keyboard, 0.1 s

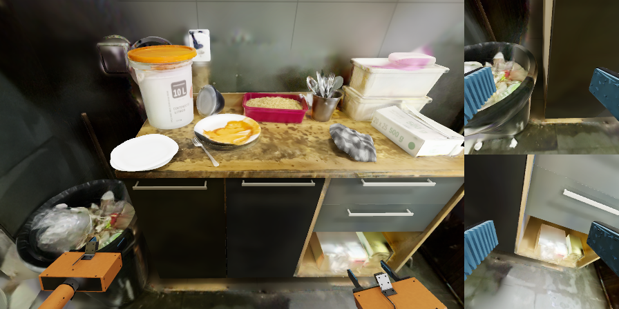R 395 643 323, 0 38 92, 95 -29 12, 88. L -386 630 403, 1 36 93, 100 0 -2, 88. Base. Camera 456, 0 58 81, 100 0 0

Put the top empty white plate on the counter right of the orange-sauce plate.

B -1 -5 0.0
